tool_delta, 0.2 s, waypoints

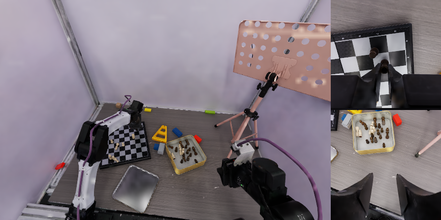R 241 561 251, -22 52 82, 97 0 26, 45. L -167 783 618, -6 83 55, 99 0 10, 13. Camera 828, 2 71 71, 100 -3 0

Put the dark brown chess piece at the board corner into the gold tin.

R500500500500500500501 L518501468500500501491
